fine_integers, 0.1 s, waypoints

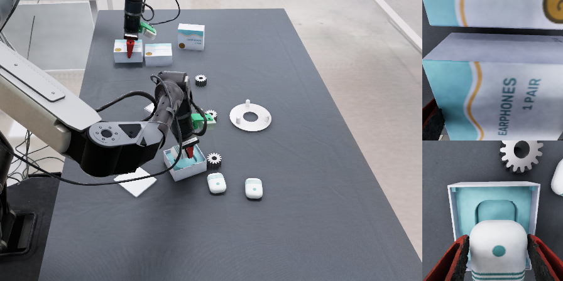R 422 -213 74, 13 4 -99, 31 -95 0, 46. L 261 352 56, -18 0 -98, -2 -100 1, 88. Camera 369 -921 820, 12 70 -71, 99 -14 4
42233,-21258,7437,-30741,-4878,-2174,4557,26099,35152,5586,31247,-319,-2840,8833

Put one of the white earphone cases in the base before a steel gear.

42183,-21298,7398,-30754,-4925,-2184,3863,26340,35513,3576,31339,-296,-2734,9980
